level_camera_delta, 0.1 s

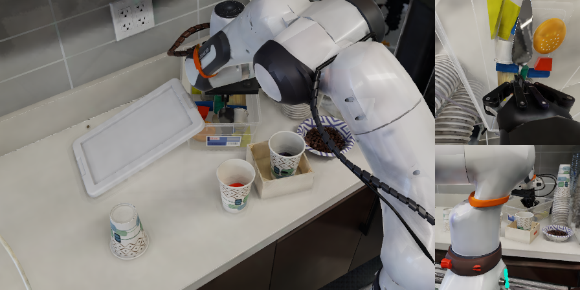R 26 971 1100, 0 97 22, -100 1 -4, 8. Camera 1021, 0 73 69, 100 0 0

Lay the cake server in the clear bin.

R494505504502500501492
